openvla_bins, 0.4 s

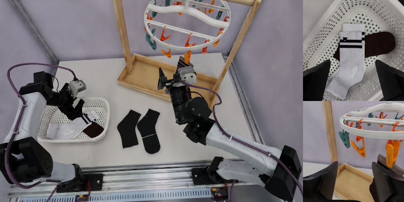R 66 -116 645, -20 -96 20, 98 -19 8, 63. L -353 34 848, 40 11 91, 68 63 -38, 83. Camera 888, -2 -52 -85

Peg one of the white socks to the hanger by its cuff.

128 128 128 128 128 128 190 119 129 128 129 130 130 243
